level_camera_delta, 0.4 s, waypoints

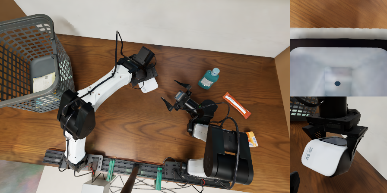R 117 625 271, -75 3 67, 59 -43 68, 96. L 7 678 371, 24 91 35, 90 -34 27, 88. Camera 800, 1 93 36, 100 -1 0

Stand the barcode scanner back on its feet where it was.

R502509491497499500501 L501523517533526537481
